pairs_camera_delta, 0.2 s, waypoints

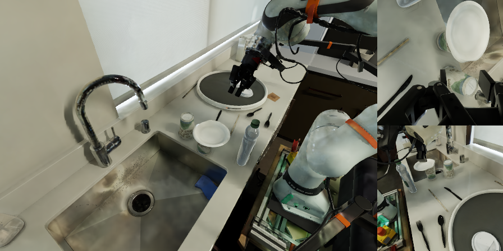R 189 -136 743, -43 86 26, -73 -16 -66, 46. Camera 824, 0 -73 -68

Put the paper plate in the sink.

position x=-5 y=+50 z=+27 rotation rx=-6.8 ry=-17.0 rz=+8.7 grip=-1
